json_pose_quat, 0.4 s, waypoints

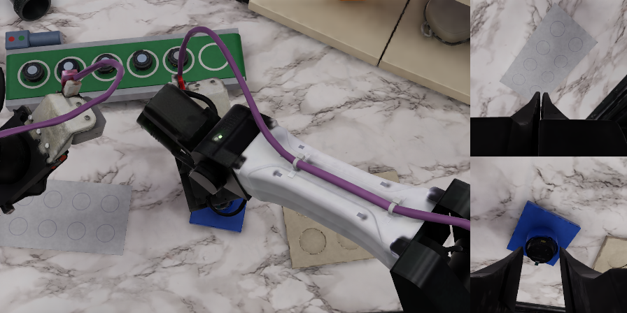R 274 37 50, 31 9 -95, 32 -95 1, 43. L 250 259 133, 24 -35 -91, -81 -58 1, 0. Camera 23 18 853, 35 0 -94, 3 -100 1
{"right": {"position": [0.274, 0.037, 0.050], "rotation": [0.019, -0.974, -0.159, -0.160], "gripper": 0.043}, "left": {"position": [0.250, 0.259, 0.133], "rotation": [0.101, 0.868, -0.447, 0.191], "gripper": 0.000}}

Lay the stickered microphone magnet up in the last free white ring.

{"right": {"position": [0.275, 0.039, 0.050], "rotation": [0.021, -0.974, -0.159, -0.163], "gripper": 0.044}, "left": {"position": [0.250, 0.259, 0.134], "rotation": [0.100, 0.868, -0.447, 0.190]}}
